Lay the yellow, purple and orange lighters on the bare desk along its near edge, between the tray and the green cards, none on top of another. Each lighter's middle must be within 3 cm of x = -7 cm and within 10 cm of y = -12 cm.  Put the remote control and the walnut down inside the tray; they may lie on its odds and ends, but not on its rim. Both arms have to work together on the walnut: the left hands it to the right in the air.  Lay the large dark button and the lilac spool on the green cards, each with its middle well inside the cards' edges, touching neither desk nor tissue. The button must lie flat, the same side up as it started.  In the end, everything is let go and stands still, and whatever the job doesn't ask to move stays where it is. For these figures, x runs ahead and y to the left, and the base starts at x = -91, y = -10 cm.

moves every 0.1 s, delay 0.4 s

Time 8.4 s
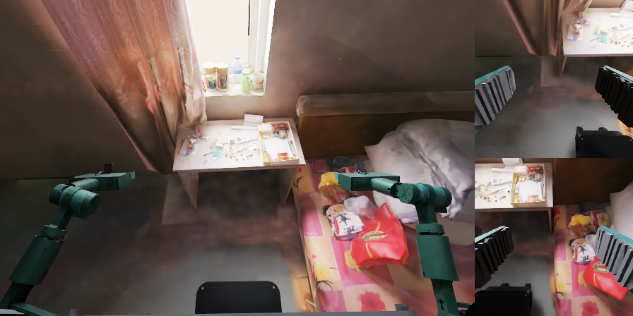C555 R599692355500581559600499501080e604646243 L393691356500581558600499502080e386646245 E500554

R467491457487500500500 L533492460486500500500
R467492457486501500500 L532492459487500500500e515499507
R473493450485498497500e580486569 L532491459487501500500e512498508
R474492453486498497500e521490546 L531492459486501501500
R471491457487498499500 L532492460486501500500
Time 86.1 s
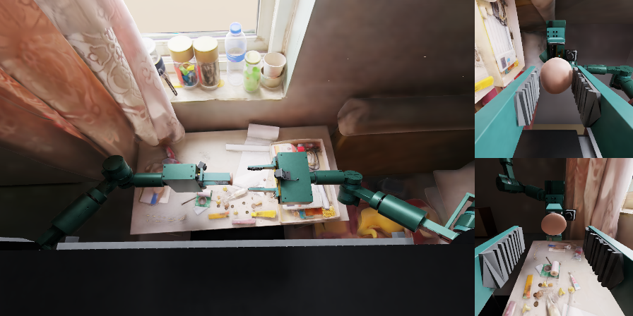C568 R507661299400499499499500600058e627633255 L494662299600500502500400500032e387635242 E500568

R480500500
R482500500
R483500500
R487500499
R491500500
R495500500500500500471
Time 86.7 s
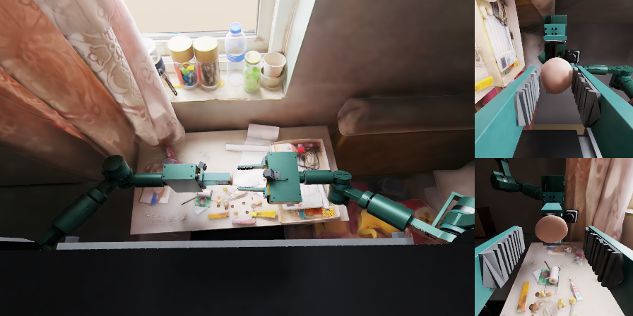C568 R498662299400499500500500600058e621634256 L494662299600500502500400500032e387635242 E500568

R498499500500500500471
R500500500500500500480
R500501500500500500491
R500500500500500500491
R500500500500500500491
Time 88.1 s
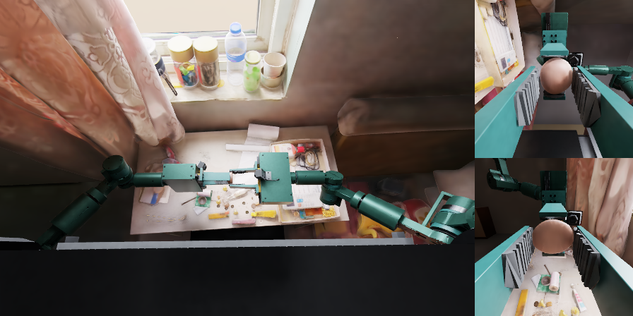C568 R493662299400499500500500600038e617634256 L494662299600500502500400500044e387635241 E500568

hold
R516500500 L485501500
R531501500 L471501500
R542509506500500488490 L458501500
R548517510500500476490 L449500500
R550521514501500469490 L457501500
R549523516501500466490 L469501500
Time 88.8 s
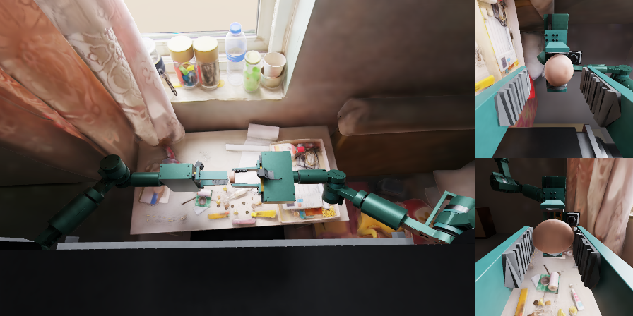C568 R502662299400502499499500600038e627630261 L485662299600500502500400500049e382635241 E500568

R544520514503499470490e540456562 L484500500
R530512512504499481490e519473536 L496501500
R532513513502499479490
R523510509500500484490
R529512514503499480490
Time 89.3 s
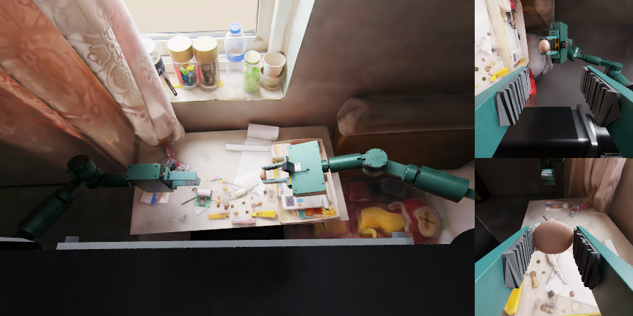C568 R525673306415553500500501600038e650617278 L468662299600500502500400500049e373633238 E500568

R543519513500500470490
R545520516501500467490
R543521517501499466490
R535529511501499469490
R530537508501499472490e458517508
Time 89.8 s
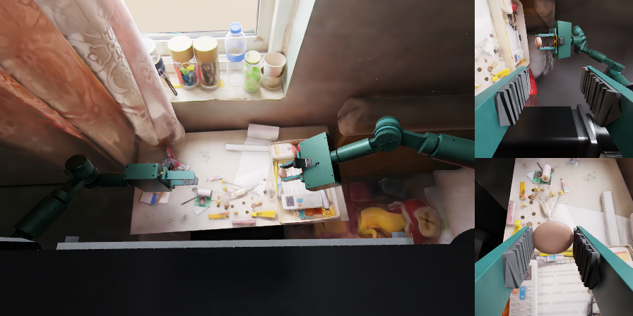C568 R542681311442581499500501600038e650609293 L469662299600500502500400500049e372633238 E500568

R519539503500499480490e463520499
R510540500500500486490
R505535499500500492490
R499528499
R498518499
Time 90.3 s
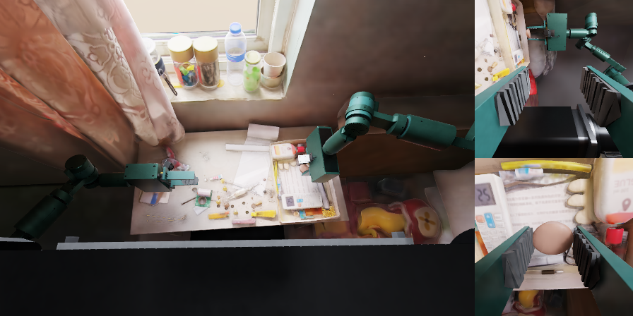C568 R561700317494600501499499600038e634612302 L469662299600500502500400500049e372633238 E500568

R499511499
R499505500500500501514
R500502500500500500508
hold
hold
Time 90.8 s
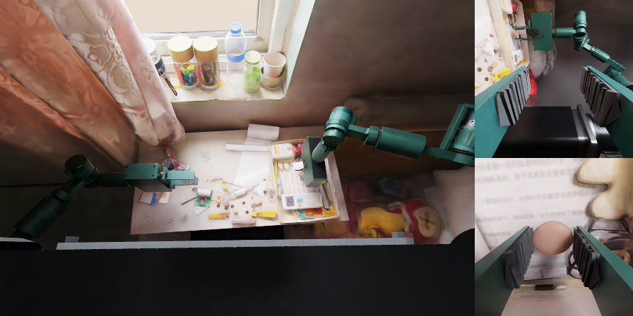C568 R562711317499600500499500600038e627616299 L469662299600500502500400500049e372633238 E500568

hold
hold
hold
hold
hold
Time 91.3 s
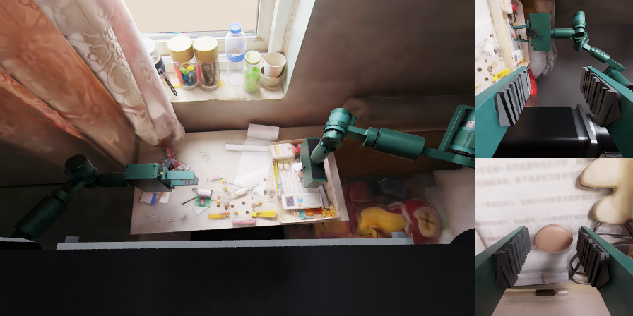C568 R562711317499600500499500600046e627616300 L469662299600500502500400500049e372633238 E500568

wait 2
R500485500
R500471500
R499459500
R501451501
R501458502
R501469501
R500485500
R500497501
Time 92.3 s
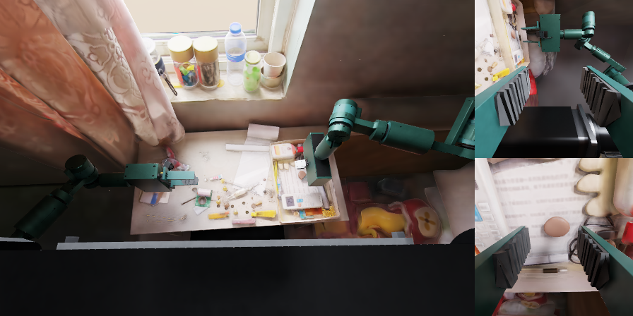C568 R561693315499600500498500600046e629612303 L469662299600500502500400500049e372633238 E500568

hold
hold
hold
hold
hold
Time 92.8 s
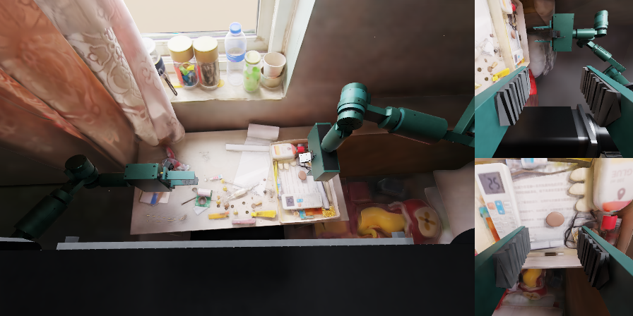C568 R561687316499600500498500600046e630609306 L469662299600500502500400500049e372633238 E500568

hold
hold
hold
hold
hold
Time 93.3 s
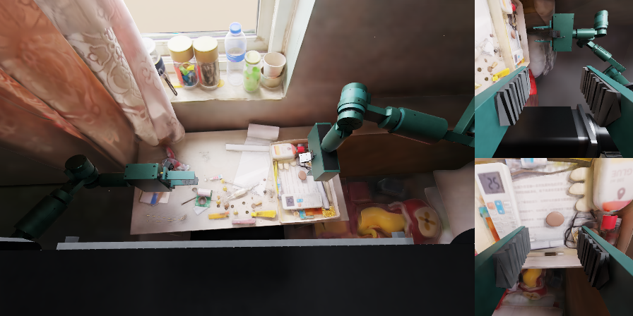C568 R561687316499600500498500600046e630609306 L469662299600500502500400500049e372633238 E500568

hold
hold
hold
hold
hold
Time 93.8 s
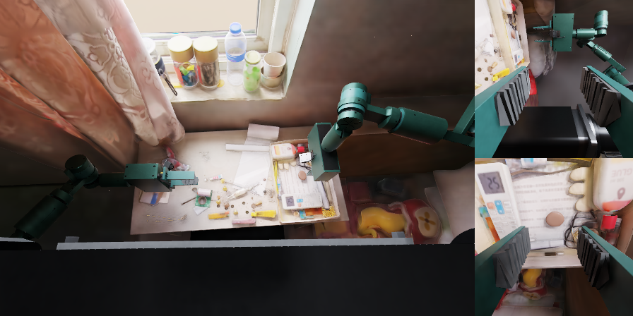C568 R561687316499600500498500600046e630609306 L469662299600500502500400500049e372633238 E500568

done
